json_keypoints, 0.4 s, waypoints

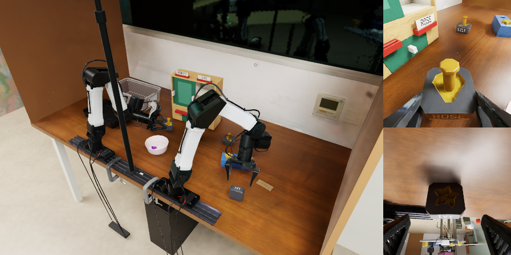R 166 -453 80, -48 -12 -87, 23 -97 1, 90. L 318 69 76, 54 -76 -37, -81 -58 2, 60. Camera -598 -742 901, 67 47 -57, 57 -82 -1
{"right": {"points": [224.2, -438.7, 184.2, 154.0, -399.5, 79.5, 178.9, -506.9, 80.6]}, "left": {"points": [254.0, 159.5, 120.5, 285.8, 45.1, 76.8, 350.9, 91.9, 75.1]}}

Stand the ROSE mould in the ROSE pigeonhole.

{"right": {"points": [224.2, -438.8, 184.3, 153.8, -399.2, 79.7, 178.9, -507.0, 80.5]}, "left": {"points": [243.8, 101.3, 163.2, 320.4, 14.5, 126.1, 345.0, 45.2, 125.9]}}
